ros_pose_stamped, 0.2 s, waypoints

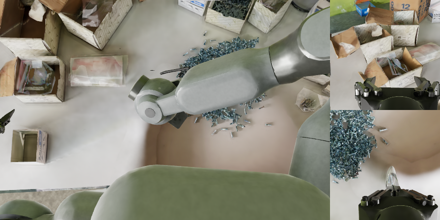R 349 38 55, 26 4 -97, -84 51 -20, 2. L 288 464 145, 75 -28 -61, -37 -93 -3, 89. Camera 107 -3 1021, 22 2 -98, 7 -100 0
right_pose: {position: {x: 0.3494, y: 0.0380, z: 0.0548}, orientation: {x: -0.493, y: 0.860, z: -0.049, w: 0.121}}
right_gripper: {position: 0.0020}
left_pose: {position: {x: 0.2876, y: 0.4639, z: 0.1451}, orientation: {x: 0.879, y: -0.173, z: 0.438, w: 0.071}}
left_gripper: {position: 0.0894}

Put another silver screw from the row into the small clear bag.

right_pose: {position: {x: 0.3494, y: 0.0380, z: 0.0548}, orientation: {x: -0.493, y: 0.860, z: -0.049, w: 0.122}}
right_gripper: {position: 0.0000}
